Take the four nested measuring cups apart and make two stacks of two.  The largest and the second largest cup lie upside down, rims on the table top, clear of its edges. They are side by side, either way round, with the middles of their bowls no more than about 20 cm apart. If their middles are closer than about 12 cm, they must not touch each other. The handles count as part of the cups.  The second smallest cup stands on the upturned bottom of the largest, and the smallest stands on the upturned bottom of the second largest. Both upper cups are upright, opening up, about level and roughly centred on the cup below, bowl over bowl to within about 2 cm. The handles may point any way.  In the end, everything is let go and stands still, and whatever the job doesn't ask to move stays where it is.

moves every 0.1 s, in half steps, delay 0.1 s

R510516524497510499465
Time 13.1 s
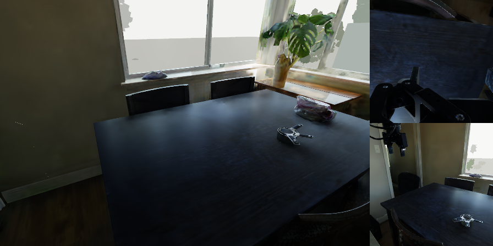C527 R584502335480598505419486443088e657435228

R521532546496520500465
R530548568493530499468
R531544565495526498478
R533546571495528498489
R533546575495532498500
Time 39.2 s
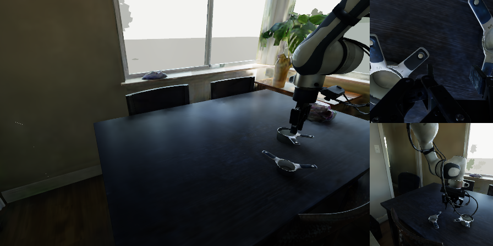C527 R611591410497600492426492434053e624448327

R560510551526490515500
R561516555526490517500
R555518549523492514500
R548528548522494511500
R537534543519494510500
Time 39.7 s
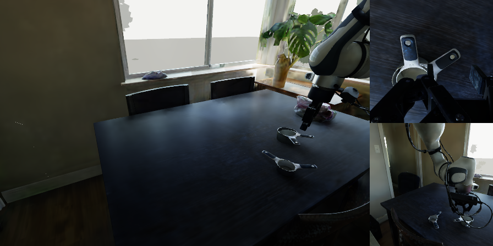C527 R623592417489599504430495429053e633449328

R527536541517494510500
R522534538516496508500
R520530537514496507500
R517526536513498505500
R513524538511498506500
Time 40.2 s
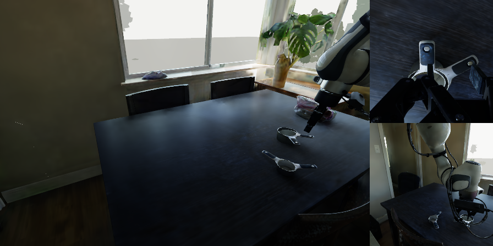C527 R628596420485598510432497427053e639451330

R513522538511498506500
R513522538511498506500
R514522540510498504500
R511520539510500504500
R507518534508500503500
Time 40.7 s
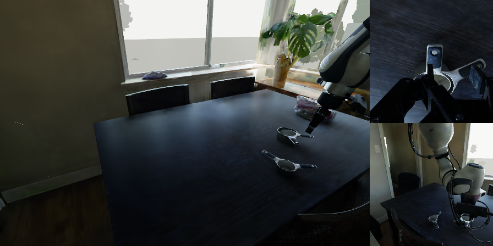C527 R631597421482598513433498425053e642453331

R502516532508500503500
R501514530508500503500
R501512530507502501500
R501512530507502501500
R501512523
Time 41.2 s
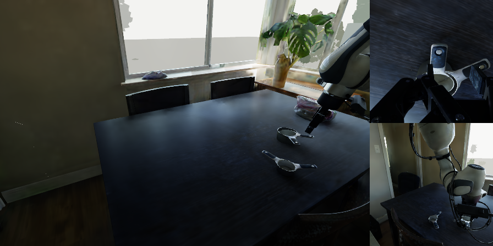C527 R631598423482597515433499426053e643454331

R500510517
R501506508
hold
hold
R499496498
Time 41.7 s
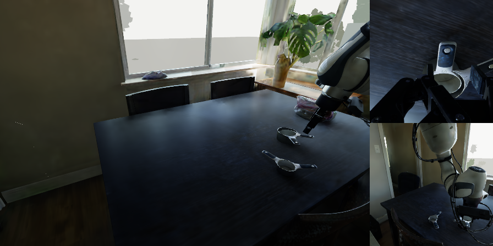C527 R631600425481597516433500426053e644457333

R498496496
R498496496
R500496496
R500496496
R500496496
R500496496
R500496496
R503514497
R504526498500498500500
R506538498
R506544500
R508544503499498498500
R507540506
R507536512
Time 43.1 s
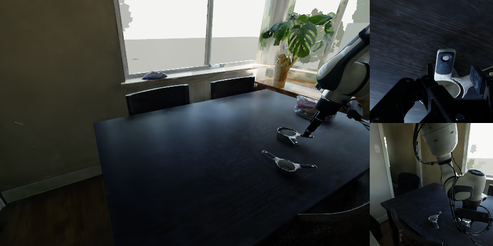C527 R631604424481597515434499425053e644459334

R508534514
R508534514
R508532514
R507526512
R507520512
